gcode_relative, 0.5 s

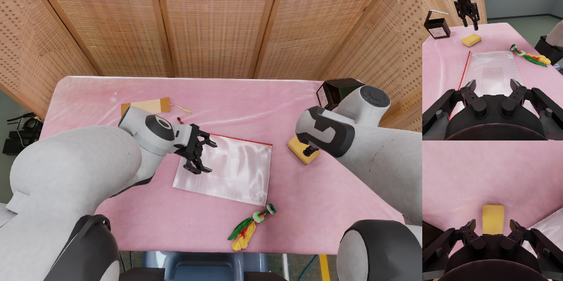R 534 -384 84, -1 0 -100, -66 75 1, 85. L 475 -15 84, -13 -75 -65, -98 18 0, 85. Camera 233 -13 862, 37 0 -93, 3 -100 1

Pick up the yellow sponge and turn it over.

T1 G91 G1 X-1.7 Y0.3 Z-45.9 A-0.2 B-0.2 C-1.0 S45.0
T2 G91 G1 X-8.2 Y-22.7 Z38.6 A-18.6 B2.0 C2.4 S85.0
